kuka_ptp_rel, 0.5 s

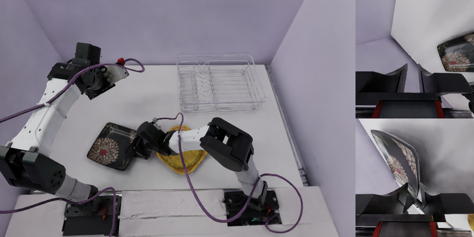R joints 61 121 69 8 -5 85, 212 177 26, 27 67 -70, -25 -65 -72, 38. L joints -12 89 91 -58 -12 51, 378 294 258, 59 9 -80, -67 -49 -56, 31. Camera -123 2 852, 52 -3 -85, -3 -100 2

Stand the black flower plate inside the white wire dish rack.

R: PTP_REL {A1 -0.08, A2 -0.12, A3 -0.35, A4 0.50, A5 -0.15, A6 0.37}
R: GRIP(0.0)
L: GRIP(31.0)
